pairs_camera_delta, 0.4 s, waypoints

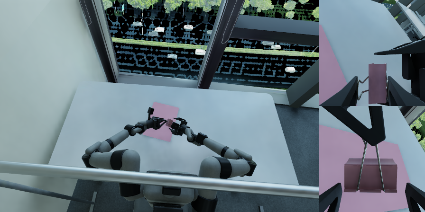R 89 122 1265, -69 -28 67, 38 -92 0, 71. L 31 99 1248, 89 -18 43, 46 19 -87, 33. Camera 1259, 2 -52 -85

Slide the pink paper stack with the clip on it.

R: position x=-15 y=-2 z=+3 rotation rx=+1.2 ry=+3.0 rz=-7.6 | L: position x=-41 y=-27 z=+10 rotation rx=-4.8 ry=-3.7 rz=-0.4 grip=-5
